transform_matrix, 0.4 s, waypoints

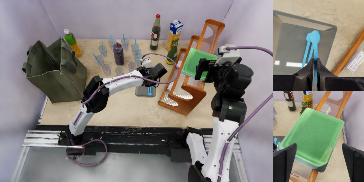R 254 -335 369, 97 -3 -24, 0 -100 9, 90. L 347 -112 79, 63 -5 -78, 22 -94 24, 5. Camera -144 -34 890, 46 1 -89, 2 -100 0
right matrix: 0.240 -0.004 0.971 0.254 0.088 -0.996 -0.025 -0.335 0.967 0.092 -0.238 0.369; gripper: 0.090
left matrix: 0.745 0.225 0.628 0.347 0.326 -0.944 -0.049 -0.112 0.582 0.241 -0.777 0.079; gripper: 0.005

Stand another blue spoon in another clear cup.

right matrix: 0.238 -0.003 0.971 0.254 0.088 -0.996 -0.025 -0.336 0.967 0.092 -0.237 0.369
left matrix: 0.735 0.223 0.641 0.347 0.343 -0.937 -0.067 -0.109 0.585 0.269 -0.765 0.094; gripper: 0.000
